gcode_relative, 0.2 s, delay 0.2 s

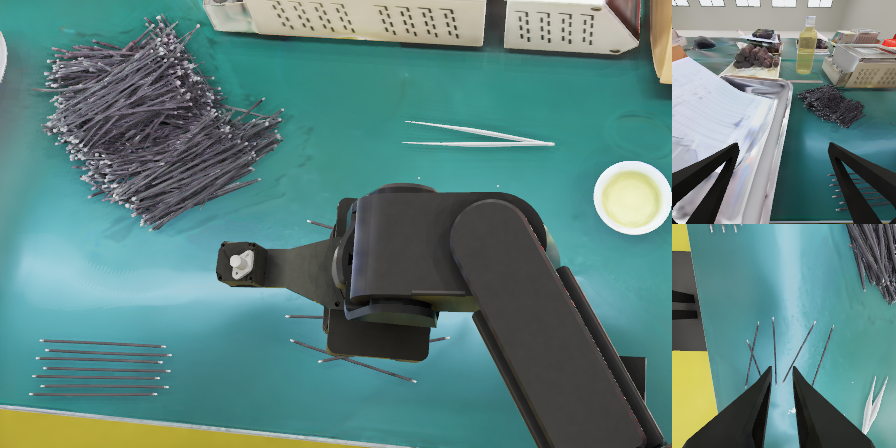R 483 -96 33, 1 21 -98, 100 2 1, 23. L 438 228 94, 93 -1 -38, -1 -100 0, 99. Camera 346 -166 813, 24 12 -96, 10 -99 -10

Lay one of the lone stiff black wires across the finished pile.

T1 G91 G1 X0.1 Y-0.3 Z-4.0 A0.0 B0.0 C0.0 S24.1
